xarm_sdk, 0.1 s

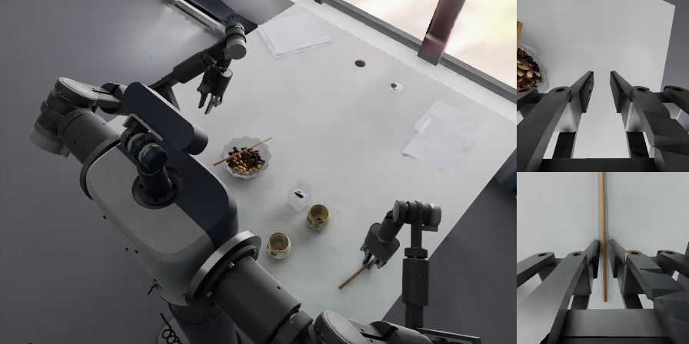R 441 -301 15, 0 1 -100, -15 -99 -1, 13. L 439 445 163, -27 24 -93, -6 96 26, 25. Camera -158 -403 1240, 41 40 -82, 70 -71 0
right.set_servo_cartesian([440.6, -301.4, 15.5, -179.5, -0.2, -8.8])
right.set_gripper_position(152)
left.set_servo_cartesian([439.2, 445.2, 163.3, 164.2, -14.0, -172.4])
left.set_gripper_position(280)

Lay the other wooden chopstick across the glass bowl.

right.set_servo_cartesian([440.6, -301.2, 15.5, -179.5, -0.2, -8.9])
right.set_gripper_position(11)
left.set_servo_cartesian([439.1, 445.2, 163.4, 164.2, -14.0, -172.4])
left.set_gripper_position(278)
